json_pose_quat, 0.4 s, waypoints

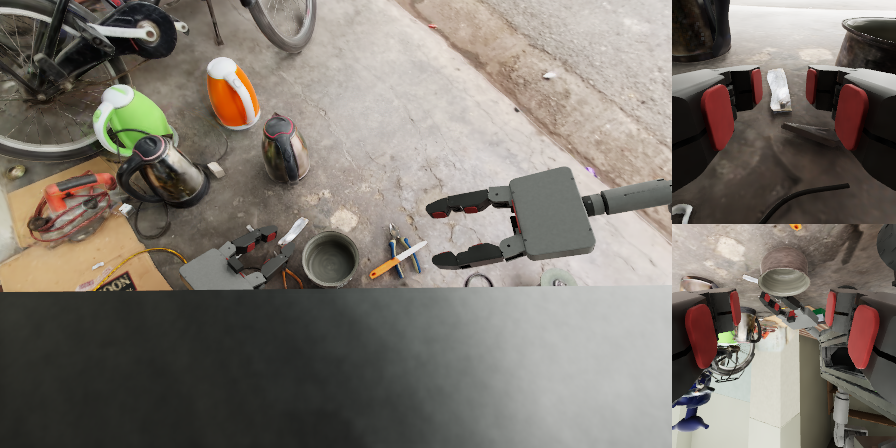R 425 -247 253, 1 85 -53, -100 2 1, 106. L 499 162 41, 67 -66 -34, -72 -70 -4, 64. Base. Camera 139 1 963, 41 -1 -91, -1 -100 0
{"right": {"position": [0.425, -0.247, 0.253], "rotation": [0.343, -0.612, 0.624, 0.343], "gripper": 0.106}, "left": {"position": [0.499, 0.162, 0.041], "rotation": [0.208, 0.750, -0.329, 0.535], "gripper": 0.064}, "base": [0.000, 0.000, 0.000]}

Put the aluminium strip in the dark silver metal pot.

{"left": {"position": [0.500, 0.163, 0.035], "rotation": [0.207, 0.751, -0.328, 0.535], "gripper": 0.062}}
